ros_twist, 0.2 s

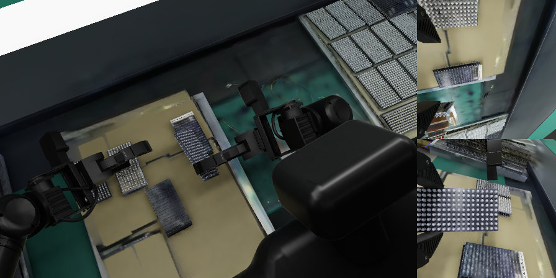R 316 45 147, 29 70 -65, 16 -71 -69, 68. L 418 167 164, 21 -76 -62, -25 -65 72, 86. Camera 24 212 1000, 37 -22 -90, -52 -86 0

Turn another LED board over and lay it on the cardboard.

right_twist: {linear: {x: -0.050, y: -0.009, z: -0.048}, angular: {x: -0.90, y: 0.21, z: -0.22}}
right_gripper: {position: 0.055}
left_twist: {linear: {x: 0.032, y: 0.045, z: -0.041}, angular: {x: 0.93, y: 0.14, z: 0.12}}
left_gripper: {position: 0.086}
